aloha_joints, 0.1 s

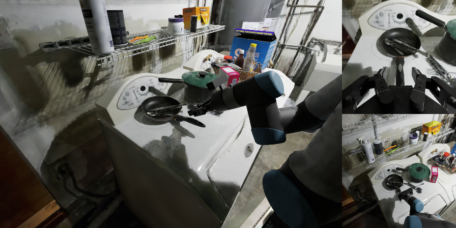R joints -204 -90 155 -200 -64 -25, 454 64 117, 75 15 -64, 20 -98 0, 57. Camera 89 475 478, 64 -50 -58, -60 -80 2
[-3.559, -1.567, 2.713, -3.487, -1.113, -0.431, 0.67]

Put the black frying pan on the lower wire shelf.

[-3.566, -1.417, 2.727, -3.703, -1.092, -0.402, 0.66]
